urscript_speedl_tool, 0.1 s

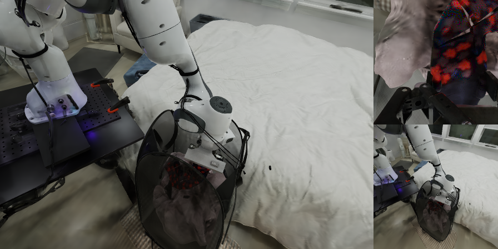R 125 677 396, 0 100 0, -93 0 37, 68. Camera 722, 6 73 68, 100 -8 0

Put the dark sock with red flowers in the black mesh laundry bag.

speedl(in_tool([-0.001, -0.012, 0.008, 0.00, 0.00, 0.00]), a=5)
rq_move(175)
